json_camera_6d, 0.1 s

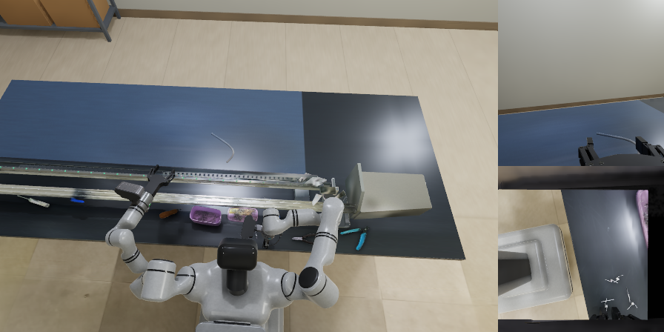R 79 340 1294, 0 46 89, 26 -86 45, 11. L -350 18 1184, 28 -68 67, 96 25 -14, 66. Camera 1325, 0 -47 -88
{"right": {"position": [0.079, 0.340, 1.294], "rotation": [-0.967, -0.228, 0.117, 0.256, -0.856, 0.449], "gripper": 0.011}, "left": {"position": [-0.350, 0.018, 1.184], "rotation": [0.067, -0.685, -0.725, 0.958, 0.247, -0.145], "gripper": 0.066}}

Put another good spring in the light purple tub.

{"right": {"position": [0.077, 0.343, 1.298], "rotation": [-0.967, -0.229, 0.114, 0.255, -0.855, 0.451], "gripper": 0.012}, "left": {"position": [-0.350, 0.018, 1.184], "rotation": [0.067, -0.685, -0.725, 0.958, 0.247, -0.145], "gripper": 0.066}}
